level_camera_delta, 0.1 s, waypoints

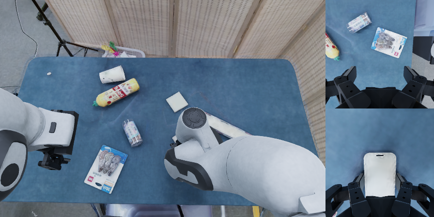R 90 861 186, 0 100 0, -84 0 -54, 55. L -265 557 118, 3 100 4, -3 4 -100, 85. Camera 877, 0 93 37, 100 0 0

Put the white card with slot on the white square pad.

R497461526500499501499
